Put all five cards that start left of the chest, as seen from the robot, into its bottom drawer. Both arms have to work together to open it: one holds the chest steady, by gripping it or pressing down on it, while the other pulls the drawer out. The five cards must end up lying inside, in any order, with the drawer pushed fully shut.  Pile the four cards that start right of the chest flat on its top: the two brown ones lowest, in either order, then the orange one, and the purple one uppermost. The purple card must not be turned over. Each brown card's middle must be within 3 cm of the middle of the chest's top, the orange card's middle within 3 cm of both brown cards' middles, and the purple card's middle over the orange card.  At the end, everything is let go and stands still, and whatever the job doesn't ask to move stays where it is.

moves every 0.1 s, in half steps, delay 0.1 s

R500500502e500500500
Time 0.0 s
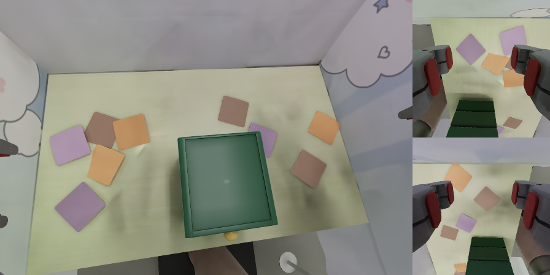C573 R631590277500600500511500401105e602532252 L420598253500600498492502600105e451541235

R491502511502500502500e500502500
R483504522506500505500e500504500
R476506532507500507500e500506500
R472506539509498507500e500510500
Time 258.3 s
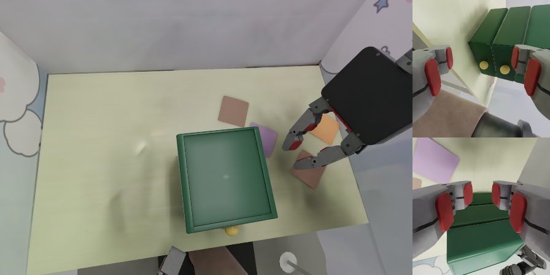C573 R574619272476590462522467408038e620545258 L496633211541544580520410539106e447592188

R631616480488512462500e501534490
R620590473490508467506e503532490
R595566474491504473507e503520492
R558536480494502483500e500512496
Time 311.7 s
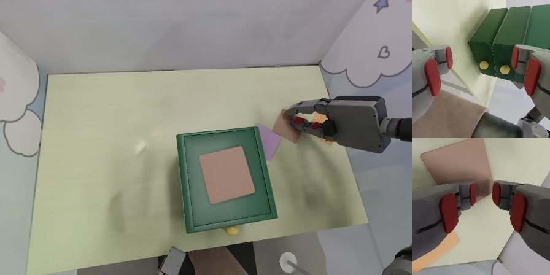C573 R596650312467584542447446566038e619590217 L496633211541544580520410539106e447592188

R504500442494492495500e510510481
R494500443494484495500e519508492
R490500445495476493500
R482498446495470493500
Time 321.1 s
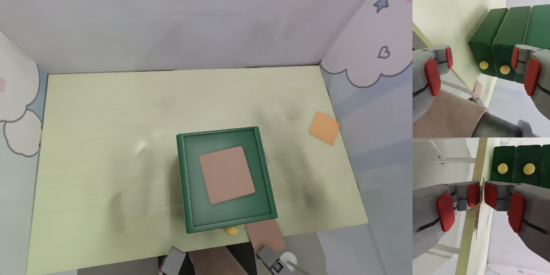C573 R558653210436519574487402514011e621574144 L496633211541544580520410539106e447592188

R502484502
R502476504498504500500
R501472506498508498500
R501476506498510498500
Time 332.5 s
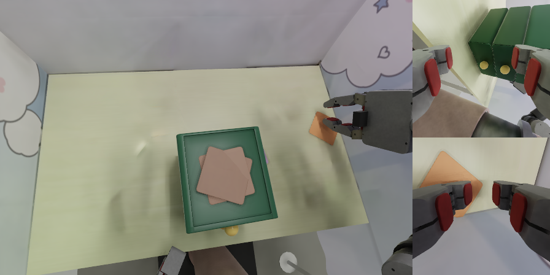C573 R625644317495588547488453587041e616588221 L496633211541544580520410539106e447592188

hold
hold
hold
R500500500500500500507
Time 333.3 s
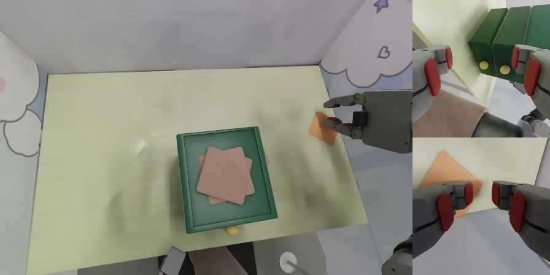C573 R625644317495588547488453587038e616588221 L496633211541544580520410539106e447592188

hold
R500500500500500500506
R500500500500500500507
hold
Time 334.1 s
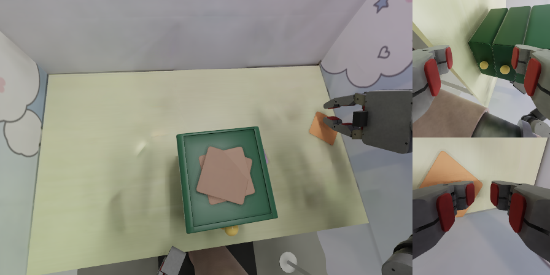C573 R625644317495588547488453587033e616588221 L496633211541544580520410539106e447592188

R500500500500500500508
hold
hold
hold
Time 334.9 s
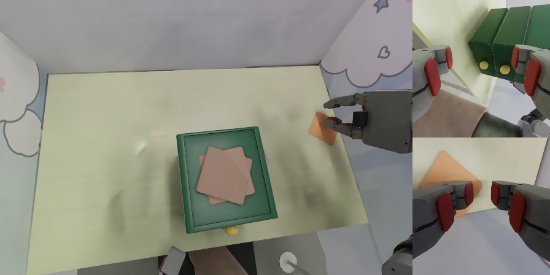C573 R625644317495588547488453587039e616588221 L496633211541544580520410539106e447592188

hold
hold
hold
hold
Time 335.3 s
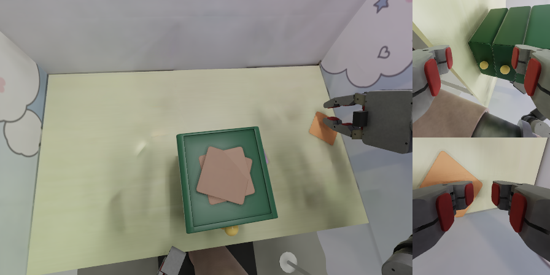C573 R625644317495588547488453587036e616588221 L496633211541544580520410539106e447592188

R500500500500500500506
R500500500500500500508
hold
hold
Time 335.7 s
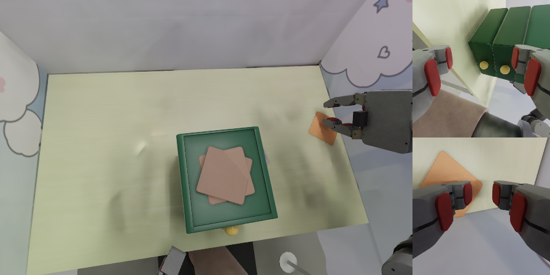C573 R625644317495588547488453587041e616588221 L496633211541544580520410539106e447592188

hold
hold
R500500500500500500506
R500500500500500500506
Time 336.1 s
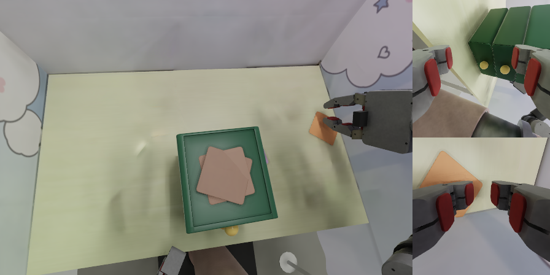C573 R625644317495588547488453587039e616588221 L496633211541544580520410539106e447592188

hold
hold
hold
R500500500500500500506
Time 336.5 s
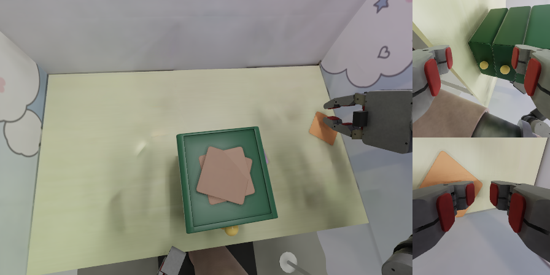C573 R625644317495588547488453587033e616588221 L496633211541544580520410539106e447592188

R500500500500500500507
hold
hold
hold
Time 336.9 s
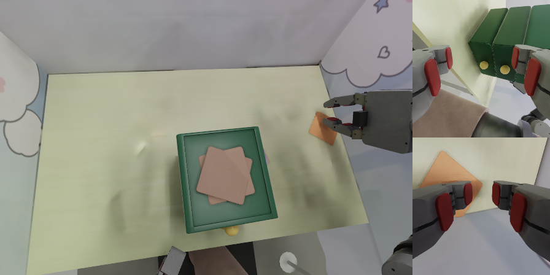C573 R625644317495588547488453587039e616588221 L496633211541544580520410539106e447592188

hold
R500500500500500500507
R500500500500500500505
hold
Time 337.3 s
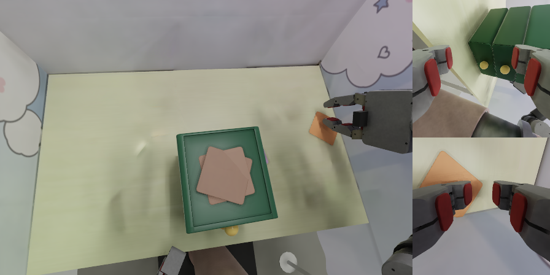C573 R625644317495588547488453587042e616588221 L496633211541544580520410539106e447592188

hold
hold
R500502500500500500505
R500500500500500500507
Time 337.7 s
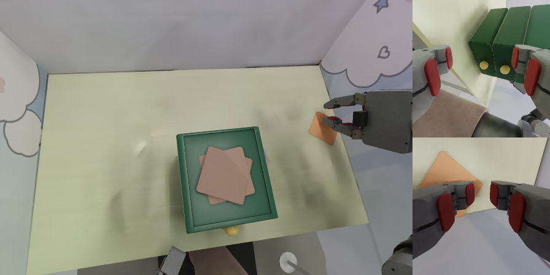C573 R625644317495588547488453587037e616588221 L496633211541544580520410539106e447592188

R500500500500500500505
hold
hold
hold
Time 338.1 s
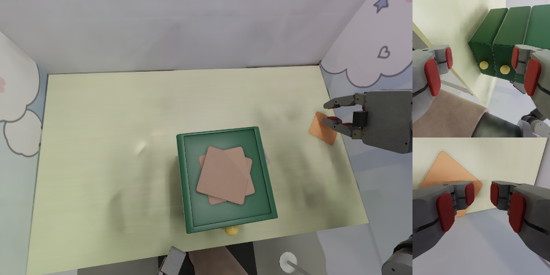C573 R625644317495588547488453587034e616588221 L496633211541544580520410539106e447592188

R500500500500500500507
R500500500500500500507
hold
hold
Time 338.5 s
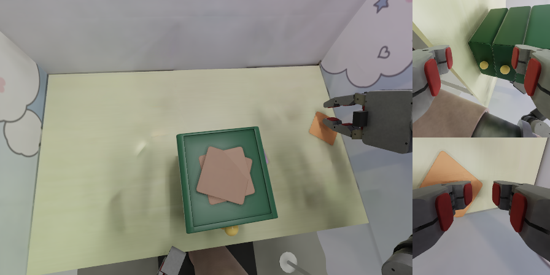C573 R625644317495588547488453587041e616588221 L496633211541544580520410539106e447592188

hold
hold
R500500500500500500506
R500500500500500500506
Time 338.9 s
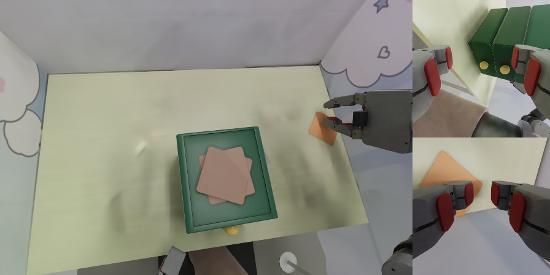C573 R625644317495588547488453587039e616588221 L496633211541544580520410539106e447592188

hold
hold
hold
hold
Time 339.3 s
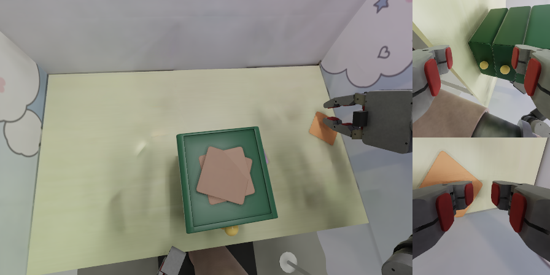C573 R625644317495588547488453587036e616588221 L496633211541544580520410539106e447592188

hold
R500500500500500500507
R500500500500500500506
hold
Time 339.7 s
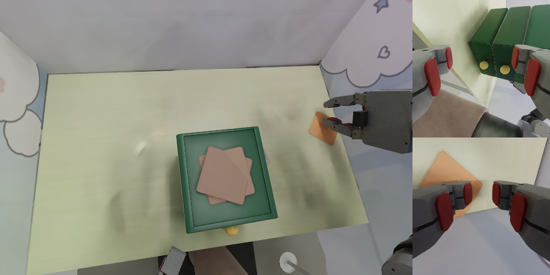C573 R625644317495588547488453587042e616588221 L496633211541544580520410539106e447592188

hold
hold
hold
R500500500500500500507
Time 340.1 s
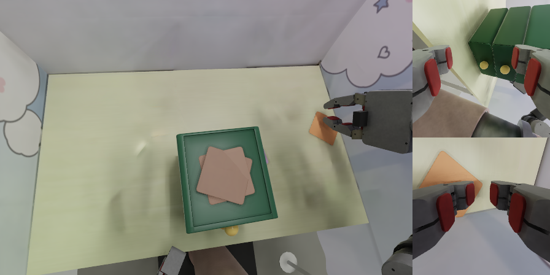C573 R625644317495588547488453587034e616588221 L496633211541544580520410539106e447592188

R500500500500500500507
hold
hold
hold
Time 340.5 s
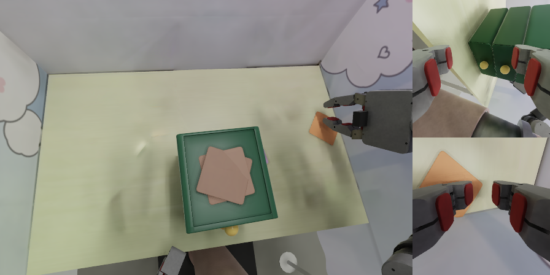C573 R625644317495588547488453587037e616588221 L496633211541544580520410539106e447592188

hold
R500500500500500500507
R500500500500500500506
hold
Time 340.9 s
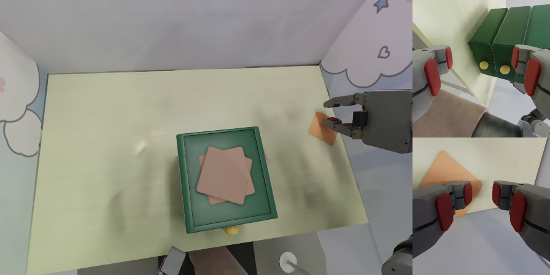C573 R625644317495588547488453587042e616588221 L496633211541544580520410539106e447592188

hold
R500500502
R500502502
R500504502500500500507
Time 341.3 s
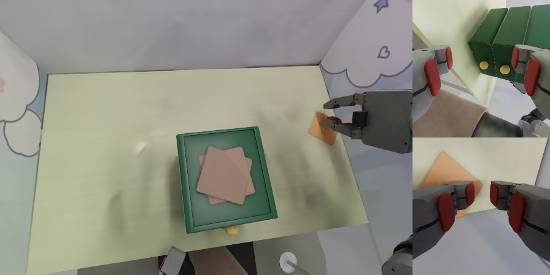C573 R625644317495588547488453587034e616588221 L496633211541544580520410539106e447592188

R500504504500500502506
R500504504e518504502
R500504504e518504500
R500502504
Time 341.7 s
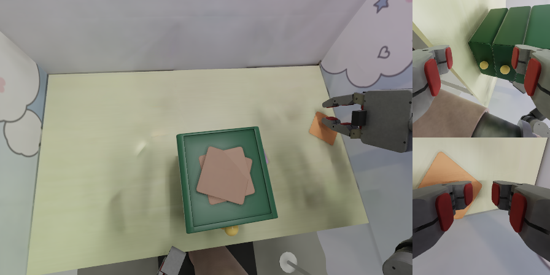C573 R625645317494588547489453587037e618588222 L496633211541544580520410539106e447592188

R502502504500502500500
R500504504500502500509
R500504502500500500506
R500504500
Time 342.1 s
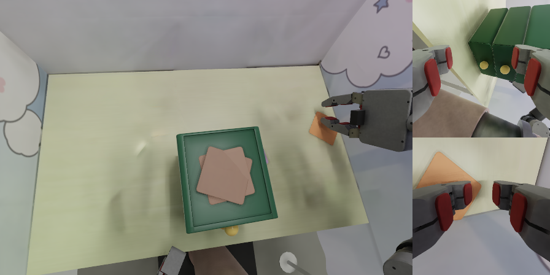C573 R625645318494588547489453587042e619588221 L496633211541544580520410539106e447592188

R500504500
R500506500e514504498
R500506500e516506498
R502506500500500500508
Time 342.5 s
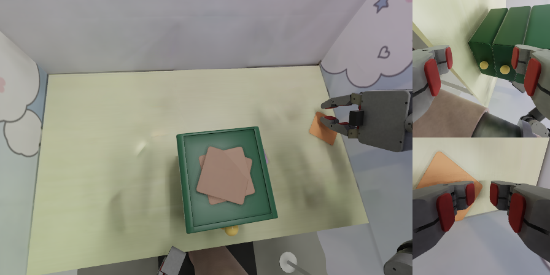C573 R625646318495588547489453588036e620589221 L496633211541544580520410539106e447592188

R500504502500500500505
R500504500
R500504500
R500506500
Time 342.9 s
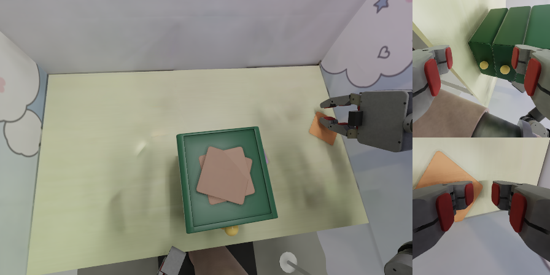C573 R625647318494588547489453587035e621589220 L496633211541544580520410539106e447592188

R500506500500500500506
R500504500500500500507
R500504500
R500506500
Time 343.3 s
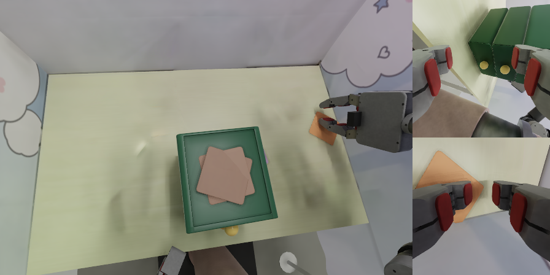C573 R625648318494588547489453587041e621589220 L496633211541544580520410539106e447592188

R500506500
R500504500
R500504502
R500504502500500500507
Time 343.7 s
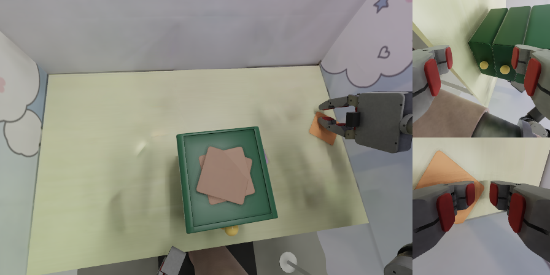C573 R624649318494588547489453587034e621590219 L496633211541544580520410539106e447592188

R500504500500500500506
R502506500
R502506500
R500504500
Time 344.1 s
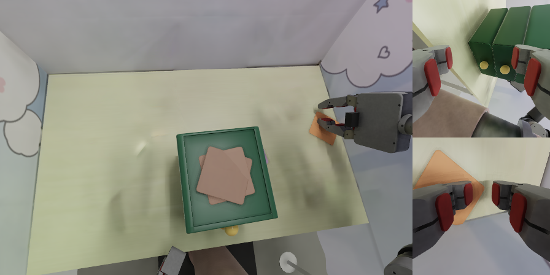C573 R624650318494588547489452587038e621590219 L496633211541544580520410539106e447592188

R500504500
R500506500500500500505
R500504500
R500504500
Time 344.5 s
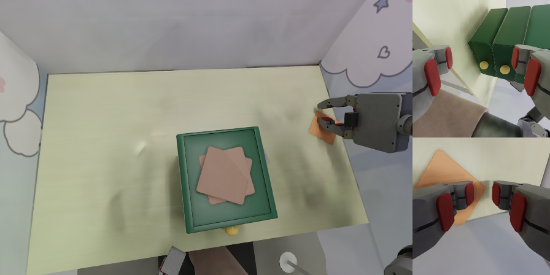C573 R624650319494588548489452587038e621590219 L496633211541544580520410539106e447592188

R500506500e510502499
R500506500e510502499
R500506498
R500500500
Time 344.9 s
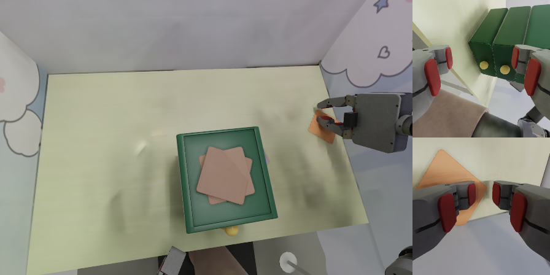C573 R624651319494588548489452587037e622590218 L496633211541544580520410539106e447592188

R500500500
R500500500
R500498500
R500498500
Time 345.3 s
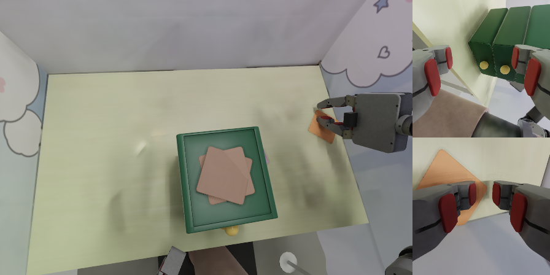C573 R624651319494588548489452587037e622590218 L496633211541544580520410539106e447592188

R500498502
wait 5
R500502500
hold
R489502491498492500500
R478502483496486500500
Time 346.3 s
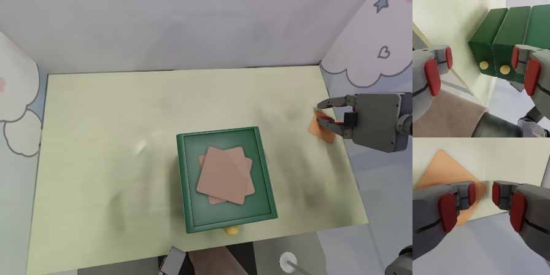C573 R624650318494588547488452587038e622590218 L496633211541544580520410539106e447592188

R469502474496480498500
R461502468496474498500
R458502463498470500500
R456500463500468500500
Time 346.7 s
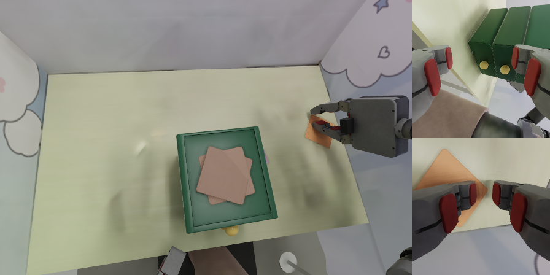C573 R617651313487589543473455585038e623591218 L496633211541544580520410539106e447592188

R456500463500468500500
R456500463500470500500e493502491
R456500465500470500500e487502493
R449500468500470502500
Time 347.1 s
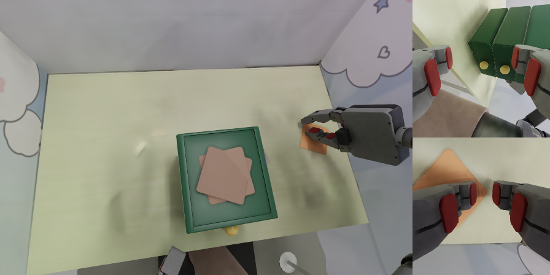C573 R608651305478589539452455576038e624592215 L496633211541544580520410539106e447592188

R449500470500470500500
R449500472500470500500
R451500471500470500500
R453500467500470500500e488498503
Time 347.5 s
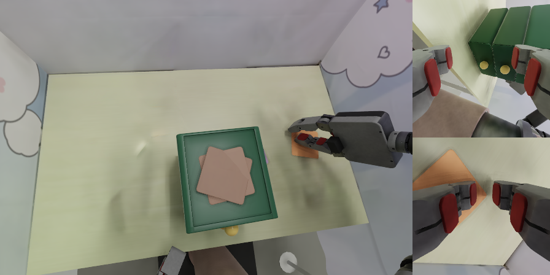C573 R595651298468589533437455563038e624592215 L496633211541544580520410539106e447592188

R458502461500468500500e488498503
R458498459500466500500
R465500454498464498500
R469500452498464498500
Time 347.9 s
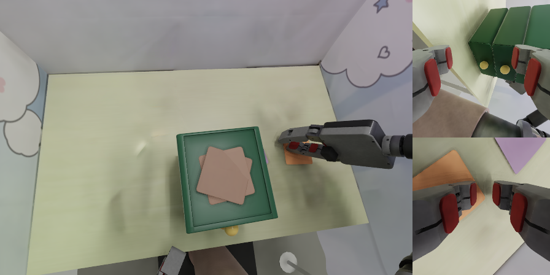C573 R586651289462589523422455545038e623592215 L496633211541544580520410539106e447592188

R475500455500468498500
R478500457500470500500e492500499
R484500464500476500500e488498501
R487500474500484500500
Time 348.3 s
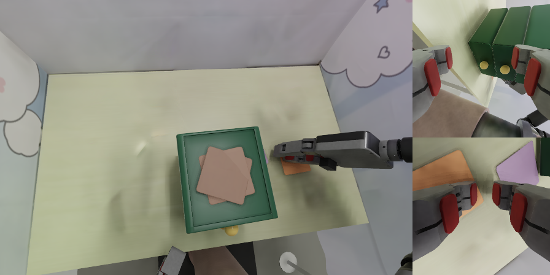C573 R581651279459590513413457524038e624592216 L496633211541544580520410539106e447592188

R493500487500492500500
hold
hold
hold
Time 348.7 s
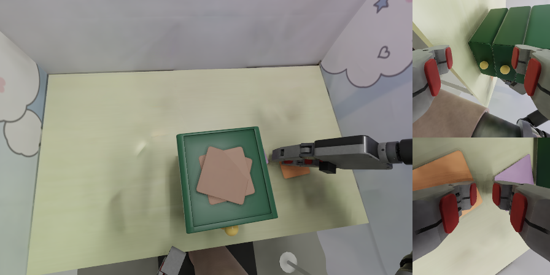C573 R580651277458590511412457520038e623592216 L496633211541544580520410539106e447592188

R500502500498502500500
R500504500
R499502490500494502500
R496500481501484506500
R492498467501474508500
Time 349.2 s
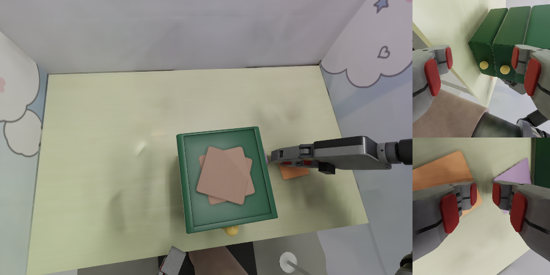C573 R579651275456589509412455516038e624592216 L496633211541544580520410539106e447592188

R493498457501470510500e508500499
R489498451499470510500e500500496
R484498448499472510500
R484500446499474508500
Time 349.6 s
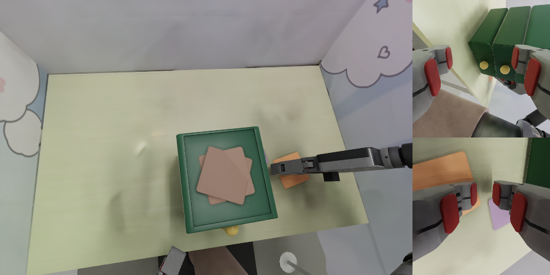C573 R576650266449586498414449496038e626592216 L496633211541544580520410539106e447592188

R484500444499476506500
R484498448499476506500
R485498452497478506500
R492500465498484504500e486500498
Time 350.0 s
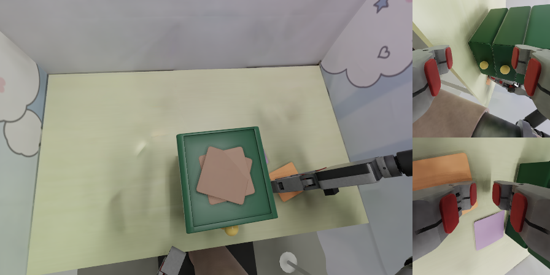C573 R573650254446583488419444481038e627593214 L496633211541544580520410539106e447592188

R494500477500488502500e482498500
R493494489
R498490498
R509488511503494494500
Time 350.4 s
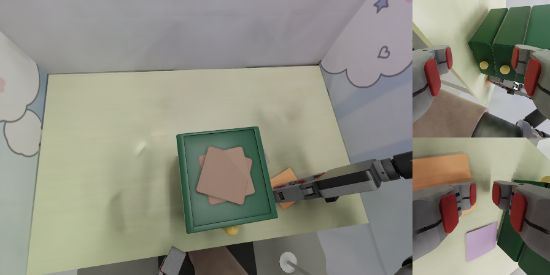C573 R572650249446582483422443475038e625592215 L496633211541544580520410539106e447592188

R518486524503490488500
R520492534506488485500
R522502537508484483500
R516508524505490490500
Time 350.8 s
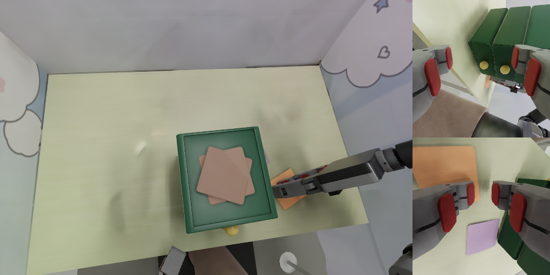C573 R575648253455587481419451467038e625590221 L496633211541544580520410539106e447592188

R507512511502496496500
R504514504e492500499
R502512500e492502495
R494504495498500504500
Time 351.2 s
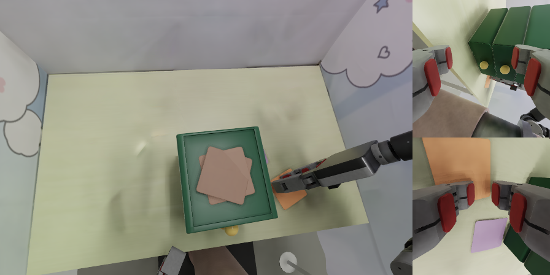C573 R577650256459589482419455463038e625588224 L496633211541544580520410539106e447592188

R493500489495500506500
R490500483495502510500
R486498478495500511500
R483498472495500511500
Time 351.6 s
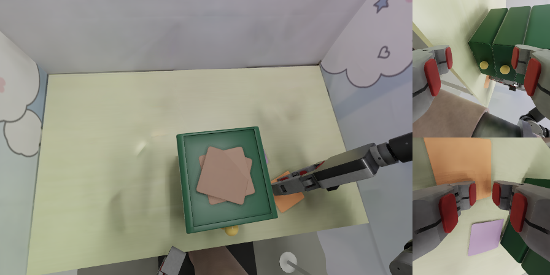C573 R575650254454586479421450465038e625589222 L496633211541544580520410539106e447592188

R481498470495500513500
R478498463495498513500
R474498459493496513500
R467498450493494513500
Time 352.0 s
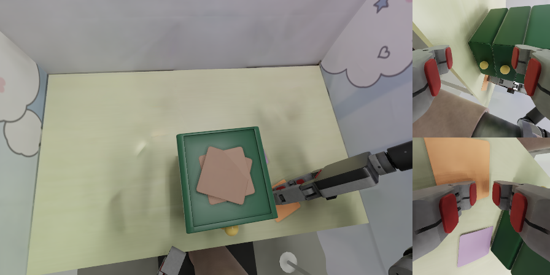C573 R571650247446580475427441466038e626591218 L496633211541544580520410539106e447592188

R464498444495492513500
R462498442495490511500
R460498439493490509500e477506473
R462498444495490510500
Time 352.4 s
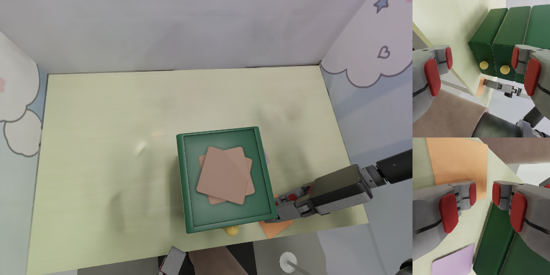C573 R563649234441574468435432465038e623593212 L496633211541544580520410539106e447592188

R465498450495492510500
R474498463495494506500
R483498474498496504500
R491500487
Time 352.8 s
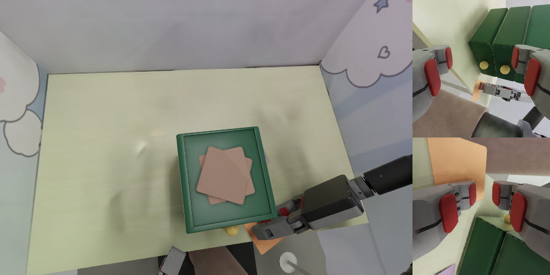C573 R556649225439569462441428464038e620594207 L496633211541544580520410539106e447592188

R498500496
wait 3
R502502498
R507504495
R504500496
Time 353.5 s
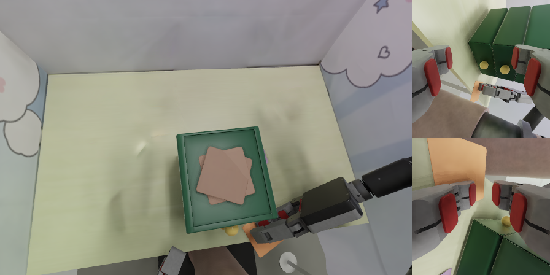C573 R556649223438568461442427464038e620594206 L496633211541544580520410539106e447592188

R502496500
R500484500
R500472500
R489476493499510512500
